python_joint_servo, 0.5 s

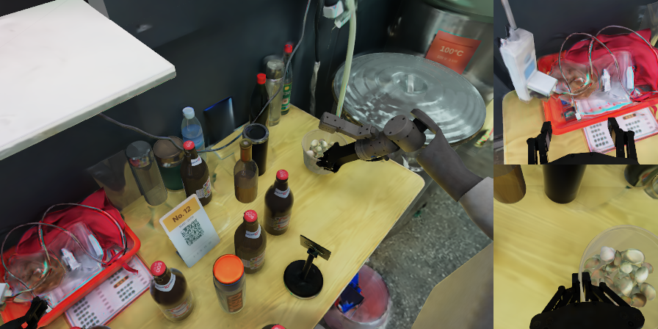R joints -13 28 21 -97 -13 36 51, 428 -404 98, 63 17 -75, 42 -89 15, 5. L joints -13 36 0 -95 -26 51 -20, 565 341 209, 78 -21 -59, -25 -97 1, 72. Camera 168 163 798, 45 -46 -77, -72 -70 0
right.servo_j([-0.225, 0.488, 0.375, -1.693, -0.230, 0.621, 0.889])
right.gripper.move(0.005)
left.servo_j([-0.226, 0.624, 0.002, -1.652, -0.452, 0.898, -0.345])
left.gripper.move(0.072)

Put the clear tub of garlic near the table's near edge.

right.servo_j([-0.690, 0.358, 0.514, -2.041, -0.204, 0.425, 0.928])
right.gripper.move(0.000)
